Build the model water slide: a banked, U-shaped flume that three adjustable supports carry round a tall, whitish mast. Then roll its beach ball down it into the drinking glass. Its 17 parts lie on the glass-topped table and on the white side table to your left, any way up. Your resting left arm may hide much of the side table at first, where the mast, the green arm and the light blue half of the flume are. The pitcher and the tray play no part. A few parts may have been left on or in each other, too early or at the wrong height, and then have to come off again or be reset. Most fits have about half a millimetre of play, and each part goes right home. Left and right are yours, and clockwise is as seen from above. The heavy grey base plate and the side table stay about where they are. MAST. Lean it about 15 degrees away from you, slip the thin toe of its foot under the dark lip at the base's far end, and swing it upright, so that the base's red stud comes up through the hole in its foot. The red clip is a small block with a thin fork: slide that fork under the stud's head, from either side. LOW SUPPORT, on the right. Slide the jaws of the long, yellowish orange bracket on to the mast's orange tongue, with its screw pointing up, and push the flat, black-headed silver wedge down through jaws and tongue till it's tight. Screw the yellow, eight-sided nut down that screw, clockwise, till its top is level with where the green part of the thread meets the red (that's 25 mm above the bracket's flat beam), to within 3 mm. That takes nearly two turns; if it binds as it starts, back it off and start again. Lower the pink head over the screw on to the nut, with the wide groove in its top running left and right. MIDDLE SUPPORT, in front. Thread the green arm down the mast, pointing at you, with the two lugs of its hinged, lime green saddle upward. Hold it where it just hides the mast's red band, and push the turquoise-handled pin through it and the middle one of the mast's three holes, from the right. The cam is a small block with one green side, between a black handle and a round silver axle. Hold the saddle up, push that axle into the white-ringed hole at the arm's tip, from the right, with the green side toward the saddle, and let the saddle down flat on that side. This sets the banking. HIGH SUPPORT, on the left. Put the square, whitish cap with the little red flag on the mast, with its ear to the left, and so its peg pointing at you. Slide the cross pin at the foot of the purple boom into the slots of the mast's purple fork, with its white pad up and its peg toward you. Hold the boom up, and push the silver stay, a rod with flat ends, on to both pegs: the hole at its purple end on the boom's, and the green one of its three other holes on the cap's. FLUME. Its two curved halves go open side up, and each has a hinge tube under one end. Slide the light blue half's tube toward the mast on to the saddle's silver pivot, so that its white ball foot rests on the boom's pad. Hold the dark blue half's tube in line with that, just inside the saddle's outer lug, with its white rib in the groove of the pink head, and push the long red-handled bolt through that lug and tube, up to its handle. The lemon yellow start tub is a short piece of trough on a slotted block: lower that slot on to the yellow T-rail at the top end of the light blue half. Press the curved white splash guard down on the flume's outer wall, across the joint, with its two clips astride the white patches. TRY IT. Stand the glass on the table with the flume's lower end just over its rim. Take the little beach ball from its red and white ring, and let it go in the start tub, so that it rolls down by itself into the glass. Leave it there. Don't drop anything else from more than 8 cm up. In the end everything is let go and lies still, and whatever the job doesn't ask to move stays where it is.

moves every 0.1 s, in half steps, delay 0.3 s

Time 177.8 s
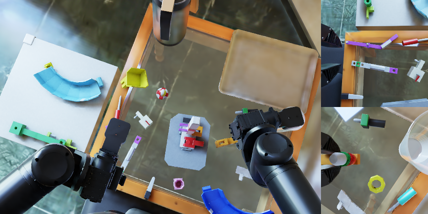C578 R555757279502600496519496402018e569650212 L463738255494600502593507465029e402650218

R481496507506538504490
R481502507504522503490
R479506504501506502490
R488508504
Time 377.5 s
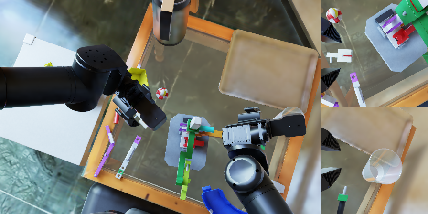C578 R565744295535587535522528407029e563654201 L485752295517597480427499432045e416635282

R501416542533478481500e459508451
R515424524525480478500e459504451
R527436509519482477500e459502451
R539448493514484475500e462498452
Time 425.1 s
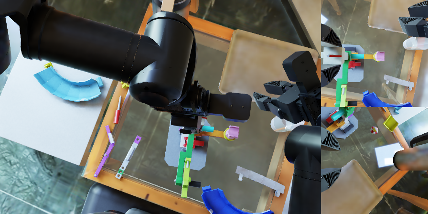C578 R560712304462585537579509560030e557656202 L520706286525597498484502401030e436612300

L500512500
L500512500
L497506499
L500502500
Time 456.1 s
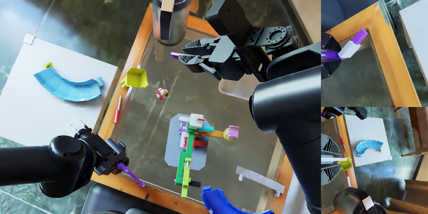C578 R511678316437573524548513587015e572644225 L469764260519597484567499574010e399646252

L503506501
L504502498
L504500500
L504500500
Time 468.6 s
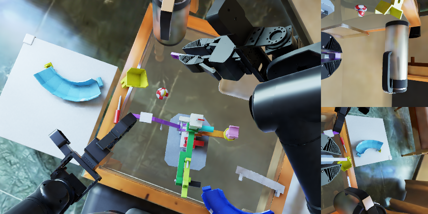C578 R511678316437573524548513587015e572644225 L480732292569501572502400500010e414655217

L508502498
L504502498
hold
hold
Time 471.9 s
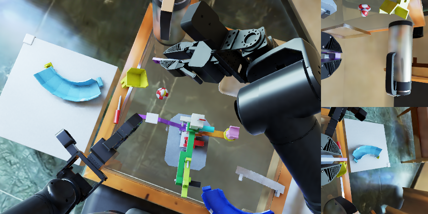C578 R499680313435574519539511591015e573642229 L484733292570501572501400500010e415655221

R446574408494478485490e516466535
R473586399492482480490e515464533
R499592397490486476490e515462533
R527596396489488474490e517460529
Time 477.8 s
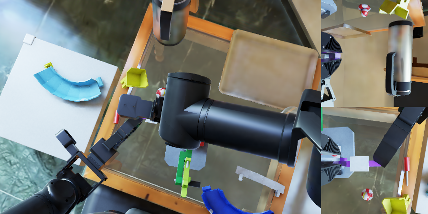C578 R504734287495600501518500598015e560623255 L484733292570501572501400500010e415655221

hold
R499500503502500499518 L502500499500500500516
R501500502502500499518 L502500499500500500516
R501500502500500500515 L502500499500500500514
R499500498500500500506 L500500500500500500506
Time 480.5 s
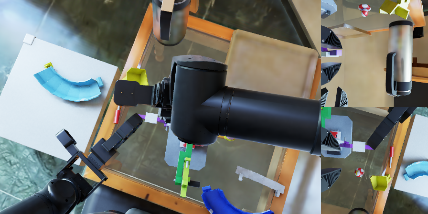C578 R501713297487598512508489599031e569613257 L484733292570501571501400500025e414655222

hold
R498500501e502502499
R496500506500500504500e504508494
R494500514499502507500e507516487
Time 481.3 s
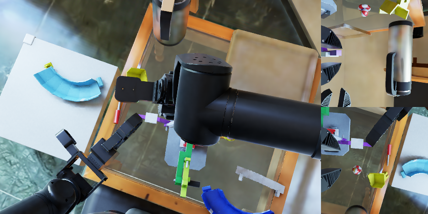C578 R500712300484598512508489599031e571616255 L484733292570501572501400500025e414655222

R537510524497504504500e515540463
R549514517496504502500e517540458
R569520512496506497500e516540456
R577524501493506495500e515538454
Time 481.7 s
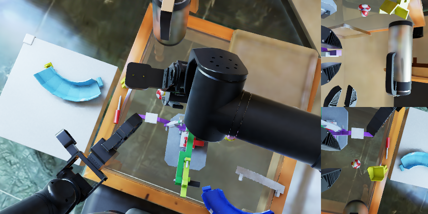C578 R503712306479597513510489599031e573623249 L484733292570501572501400500025e414655222

R584528493491508491500e513534455
R587528485492508488500e512530458
R585528477491506487500e511526461
R581526474489506488500e509522464
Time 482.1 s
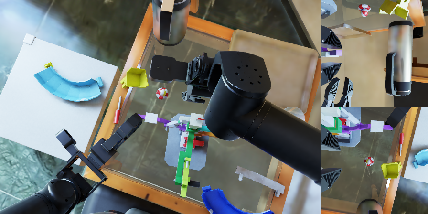C578 R518716308483598510512492599031e576631241 L484733292570501572501400500025e414655222

R570522475490506489500e507518470
R554516479493504490500e506512477
R530510484495502496500e504506487
R512504494e502502495
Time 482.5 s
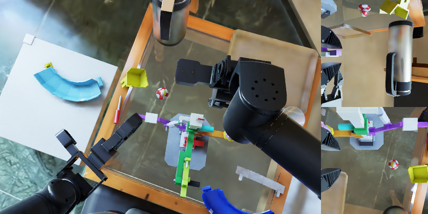C578 R534721304492600504516497599031e578636233 L484733292570501572501400500025e414655222

R506500499
hold
hold
hold
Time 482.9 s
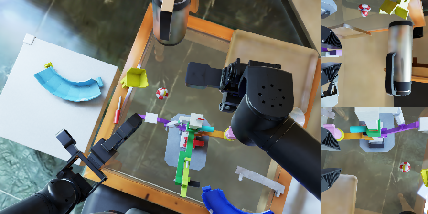C578 R540722302495600502517499599031e579637230 L484733292570501572501400500025e414655222

L480500479
L460500458
L450508456502504508494
L456510471506506512494
L465510493515512520495
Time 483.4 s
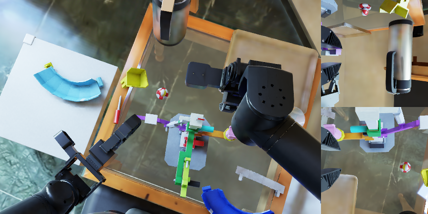C578 R540722302495600502517499599031e579637230 L482733290570500571501400499025e412655221

L472516503517516525500
L472516512519516528500
L474518511517516529500
L474518511516516528500
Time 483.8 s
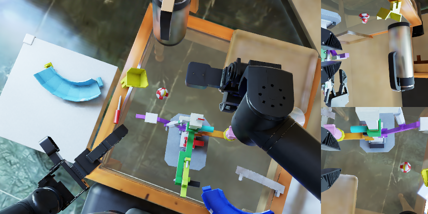C578 R540722302495600502517499599031e579637230 L473735285574503567512401491020e407653220

L475516513519518528500
L475516513519518528500
L472516512519516528500
L474518511519516528500
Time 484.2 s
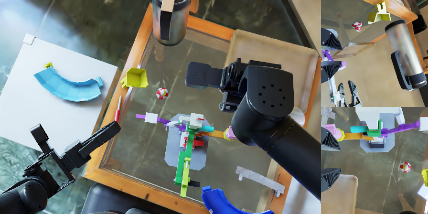C578 R540722302495600502517499599031e579637230 L468738288581510558530408476019e404652225

L474518511518516527500
L472516512518516527500
L472518512519518528500
L472518512519518528500
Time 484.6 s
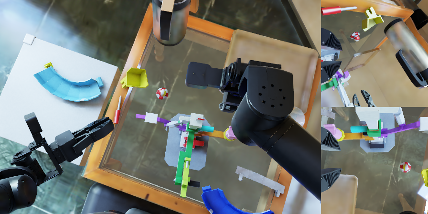C578 R540722302495600502517499599031e579637230 L463741290584520550543420458019e401651229

L473516514519516528500
L472516512519516528500
L474516511518516527500
L474516511518516527500
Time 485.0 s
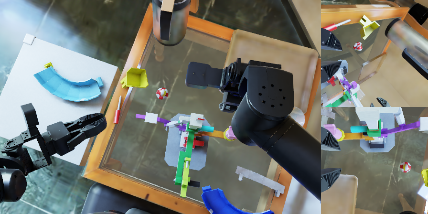C578 R540722302495600502517499599031e579637230 L457744293585530543552437442019e399650234

L472516512519518528500
L472516512519518528500
L472516512519516528500
L474516511518516527500
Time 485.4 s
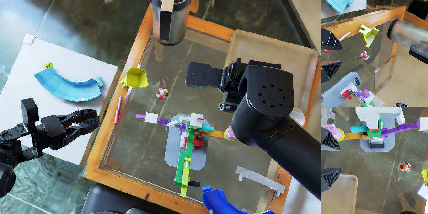C578 R540722302495600502517499599031e579637230 L452748295583542538555457428019e397648238

L474514511518516527500
L473516514519516528500
L474514511518518527500
L477514512518518527500
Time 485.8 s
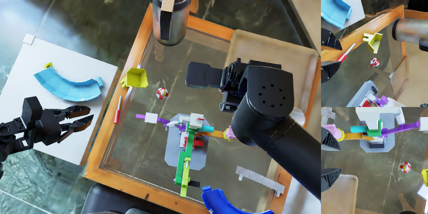C578 R540722302495600502517499599031e579637230 L447751297577553535552479417019e394646242

L475516513519516528500
L475514513518516527500
L476514510518518527500
L475516513518518527500
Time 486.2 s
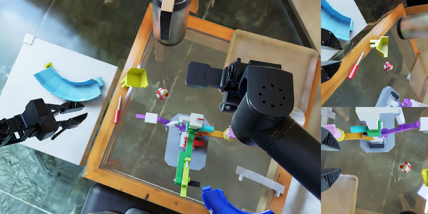C578 R540722302495600502517499599031e579637230 L441754300569564534543502410019e390643246

L477514512518516527500
L475514513519516528500
L477514512518518527500
L479514511518518527500
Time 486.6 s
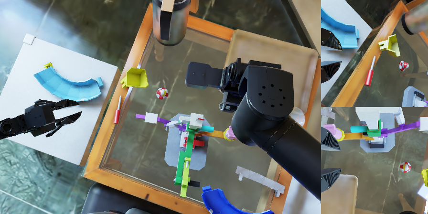C578 R540722302495600502517499599031e579637230 L435758303560572535529522407019e387639249

L475514513518516527500
L488506506510510515500
L489506505509508513500
L484510508514510518500
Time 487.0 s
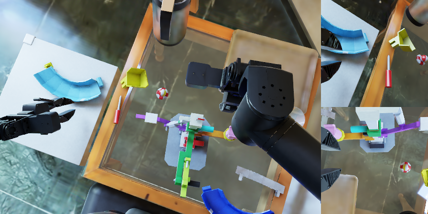C578 R540722302495600502517499599031e579637230 L430761305549578539511539409019e385636251

L486510507513510516500
L493504504506506508500
L493504504505506509500
L489506505508506512500
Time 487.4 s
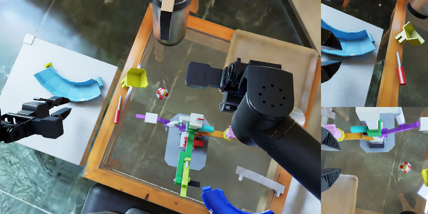C578 R540722302495600502517499599031e579637230 L426763307542580543499547412019e384635252

L490506507508508512500
L490508503508508512500
L494506505507506510500
hold
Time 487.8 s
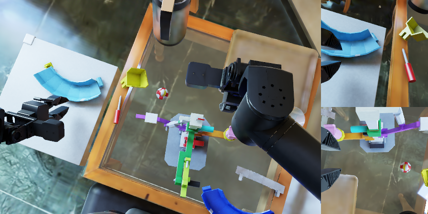C578 R540722302495600502517499599031e579637230 L424764308538581545491551415019e384635253

hold
hold
hold
hold
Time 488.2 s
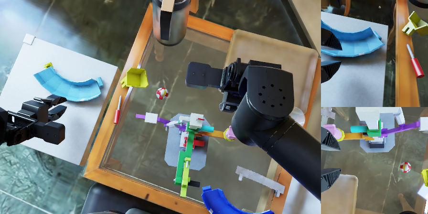C578 R540722302495600502517499599031e579637230 L423765308535581546486554417019e385636253

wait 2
L505512506
L509522513
L509524513
L502520513
L503516510
L502512508
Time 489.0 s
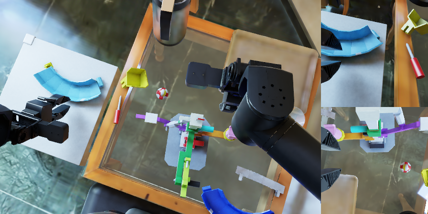C578 R540722302495600502517499599031e579637230 L425768310536581546486554417019e388638253

L504512507
L501512506
L504512507
L501510506
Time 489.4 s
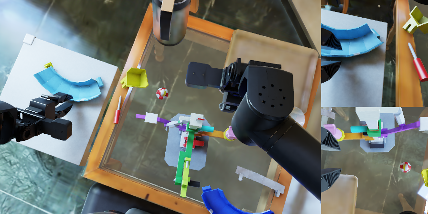C578 R540722302495600502517499599031e579637230 L426771312536581547486554417019e393642254

L499504503500500500480
L496502502501500502480
L497500499501500502488
hold
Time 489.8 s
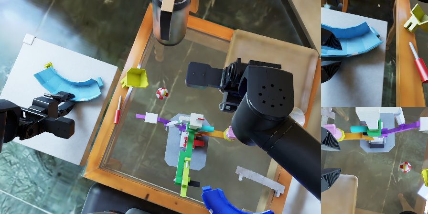C578 R540722302495600502517499599031e579637230 L427773313536581547486554417016e397644255

hold
L494500501
hold
hold
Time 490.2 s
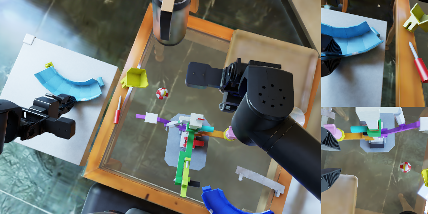C578 R540722302495600502517499599031e579637230 L427773313535581547485554417004e397644255

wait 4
L500472500
L502446499
L515432481495510503497
L533432458487520505497
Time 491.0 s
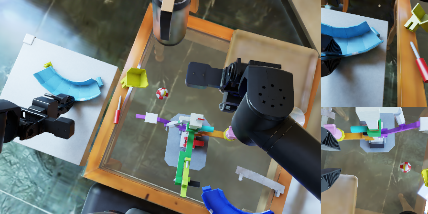C578 R540722302495600502517499599031e579637230 L426772313535581547485554417004e395642255

L540434446483524506497
L540438441482528509497
L547438438482528509497
L549436441484528508497
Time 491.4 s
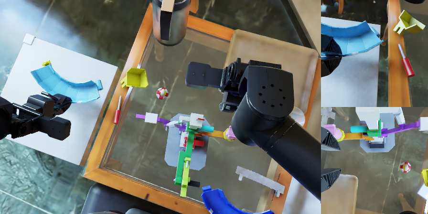C578 R540722302495600502517499599031e579637230 L428759308535586538475548416004e381630255

L559434440484526508497
L564436440485524510497
L579436444488522508497
L583440446488520508497
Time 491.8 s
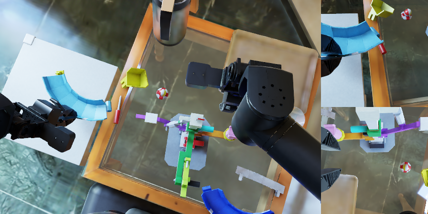C578 R540722302495600502517499599031e579637230 L436747295533593519455533417004e374620258

L578450455492514506497
L573460467496510505497
L564466467496510505497
L565466469497510504497
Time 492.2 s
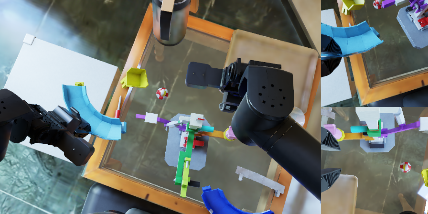C578 R540722302495600502517499599031e579637230 L449735283526596505441521422004e374618259

L565466469496508505497
L568466470495508503497
L567466472497508504497
L564468472497508504497
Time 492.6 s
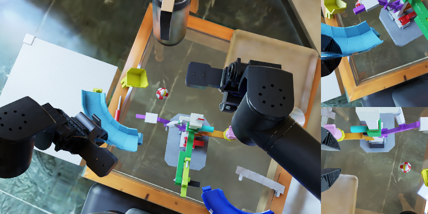C578 R540722302495600502517499599031e579637230 L461729276521598501435515426004e378623261

L567468468495508503497
L564468472496508505497
L566466471497508504497
L562468472497508504497
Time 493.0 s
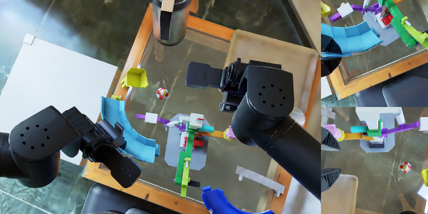C578 R540722302495600502517499599031e579637230 L473722270517599496430509429004e386631263

L538480483
L533490485501504502497
L533492481497504504497
L538492478496506502497
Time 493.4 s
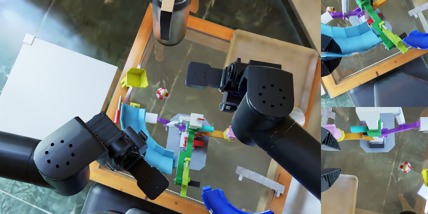C578 R540722302495600502517499599031e579637230 L484716264513599493426505433004e397638266

L528494488
L520496487
L509504491
L504512494
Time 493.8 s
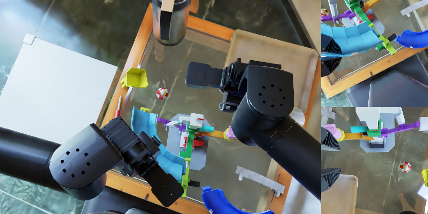C578 R540722302495600502517499599031e579637230 L490715261510599491424502435004e403641268

L501514493
L502514490
L502514490498502501497
L502512490
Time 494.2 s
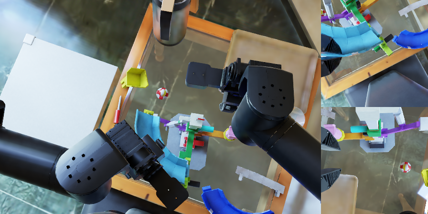C578 R540722302495600502517499599031e579637230 L492716259510599492424502435004e405642267

L504506494
L503502496
L504500498
hold
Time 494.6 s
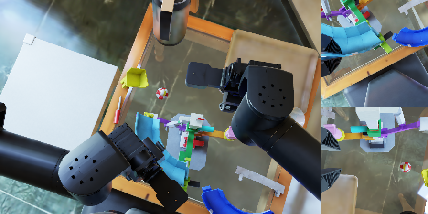C578 R540722302495600502517499599031e579637230 L491718258510599491424501435004e406643266

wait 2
L503502501502500499497
L503504501503500496497
L502506504
L498504505
L499504512
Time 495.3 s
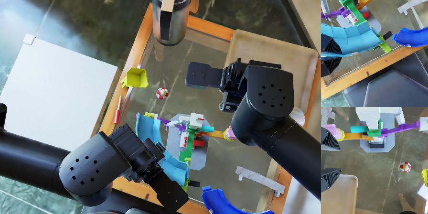C578 R540722302495600502517499599031e579637230 L492719258510599492424503435004e406643266

L499504512
L499502512
L499500507
L497500508
